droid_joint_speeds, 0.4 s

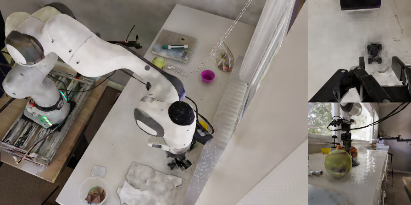R joints -5 17 -7 -100 2 119 111, 628 -129 56, 0 0 -100, 84 -54 0, 48. Camera 679 -485 1009, -18 50 -85, 94 33 0

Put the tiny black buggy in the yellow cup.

[0.00, 0.06, 0.01, -0.05, 0.00, 0.10, -0.02, 0.45]
